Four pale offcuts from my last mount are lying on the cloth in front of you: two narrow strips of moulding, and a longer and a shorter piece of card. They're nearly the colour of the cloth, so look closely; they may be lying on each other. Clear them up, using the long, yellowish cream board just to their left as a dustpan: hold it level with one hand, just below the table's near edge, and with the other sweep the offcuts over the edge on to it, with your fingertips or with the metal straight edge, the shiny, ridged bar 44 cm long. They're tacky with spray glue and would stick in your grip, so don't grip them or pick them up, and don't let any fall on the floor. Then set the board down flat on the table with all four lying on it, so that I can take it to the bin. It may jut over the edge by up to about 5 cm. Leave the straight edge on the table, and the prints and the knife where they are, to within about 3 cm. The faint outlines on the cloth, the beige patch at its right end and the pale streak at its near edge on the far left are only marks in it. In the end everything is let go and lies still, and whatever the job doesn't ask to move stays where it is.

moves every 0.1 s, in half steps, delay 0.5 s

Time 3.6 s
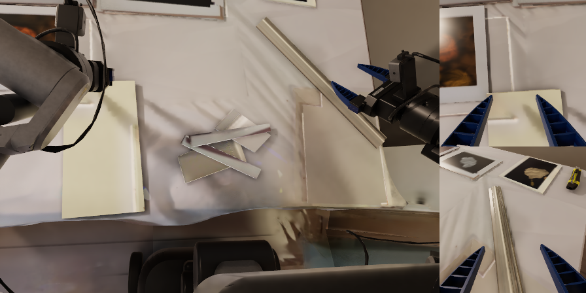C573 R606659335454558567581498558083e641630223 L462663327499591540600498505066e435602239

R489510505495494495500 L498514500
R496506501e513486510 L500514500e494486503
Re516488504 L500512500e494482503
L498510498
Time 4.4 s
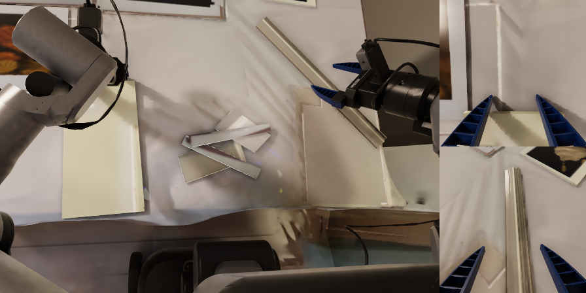C573 R598666337451571551572500570083e643626238 L466674332497594534599500510066e441603249

L499510492
L499510492
L499510492
L499510492
L499510492
L498504486
R500500500 L499498480
R502502502 L502500468498502500500
R502504502 L507500465
R502506502 L510502457500506500500e477476475
R502506502 L512502451500510500500e475472473
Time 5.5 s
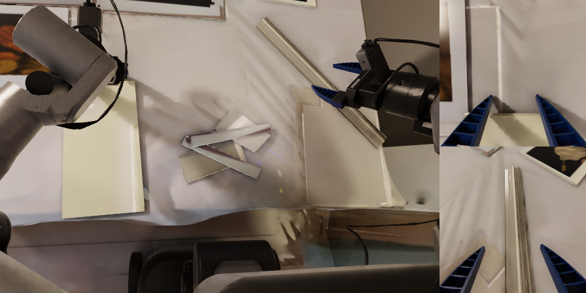C573 R598666337451571551572500570083e644625238 L466674332497594535599500510066e440602249

R502508502e508494501 L508502451498510502500
R502508502e508494501 L508504455498506502500
R504510501 L504502470
R502508502 L499502480
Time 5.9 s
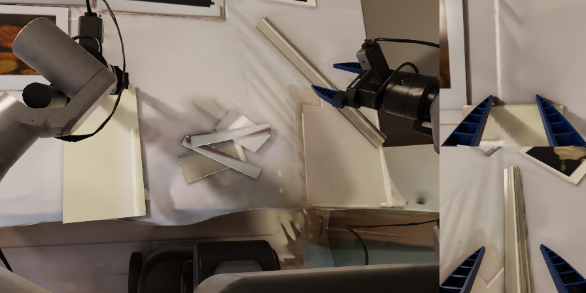C573 R598667337451571551572500570083e644625238 L467673326498594534600499509066e437600246

R502508502 L497488492506500499500
R500508502500498500500 L499476496512500500500
R500510502 L499468492524510505500
R500510502 L500466484533520510500
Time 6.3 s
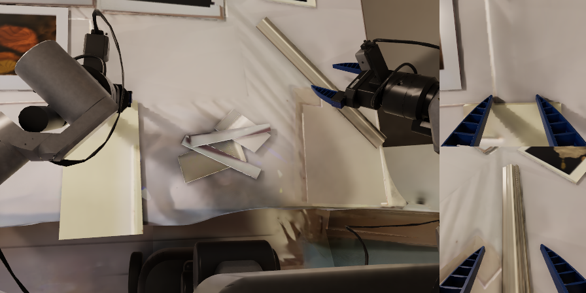C573 R599668338451571551572500570083e645624238 L469673318499594534600500503066e433596241

R498508500 L501468464544536518500
R496506499 L504468450551546525500e479474382
R498508500 L507478432545548530500e491492370
R498510500 L503478430543546530500
